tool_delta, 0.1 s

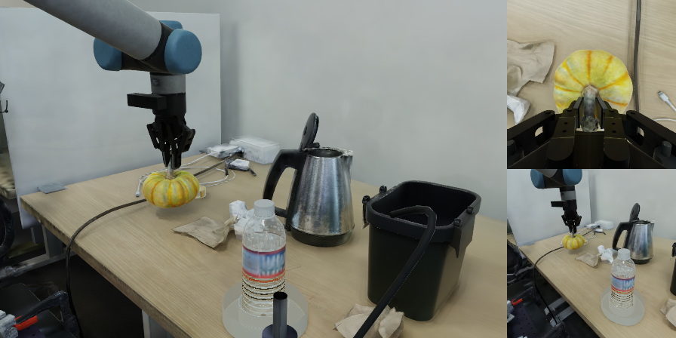R -187 285 961, -1 100 -1, -83 0 56, 17. Camera 416, 0 30 95, 100 0 0

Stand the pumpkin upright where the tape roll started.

R500501503500500500483
